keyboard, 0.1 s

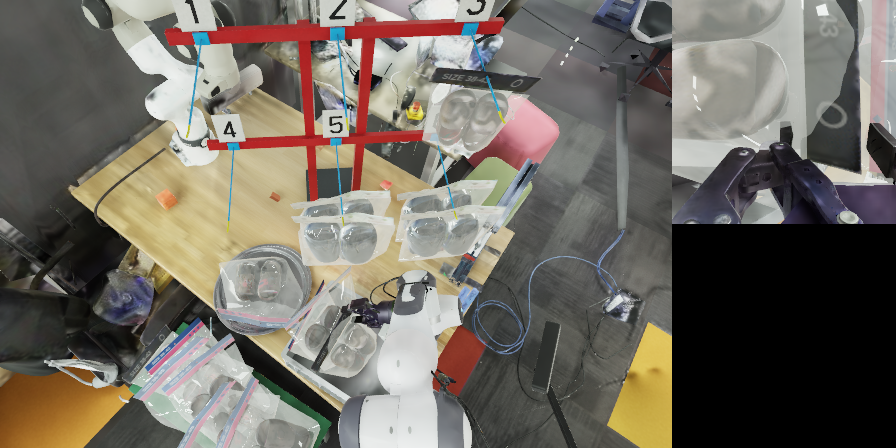R 52 1264 417, -83 54 13, -51 -83 22, 59. Camera 1439, 1 86 50, 100 -1 0

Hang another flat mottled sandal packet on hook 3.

> a2 f1 x1
